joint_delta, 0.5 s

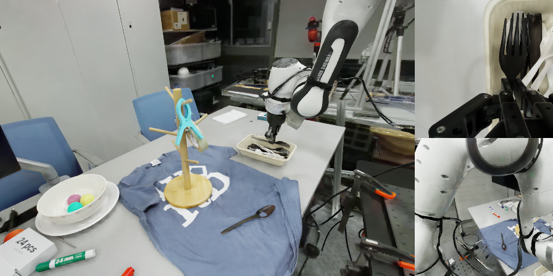R joints -23 35 -10 -125 -39 171 15, 501 -310 61, 10 -28 -95, 14 95 -27, 12. Camera 344 491 470, 46 -77 -45, -87 -50 -4

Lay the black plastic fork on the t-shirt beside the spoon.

R519343572334451498425488
